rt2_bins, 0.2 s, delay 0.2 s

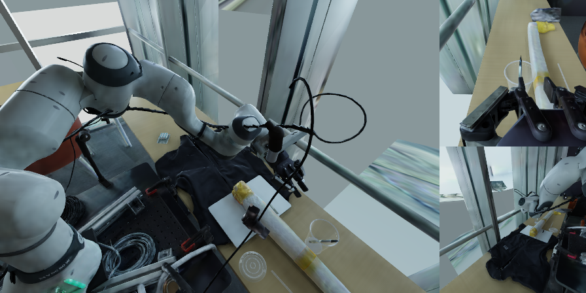R 659 -226 224, 3 -88 -47, -100 -4 1, 34. Camera 210 -383 804, 43 58 -69, 81 -59 0

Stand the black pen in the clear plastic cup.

1 128 128 128 128 128 128 156
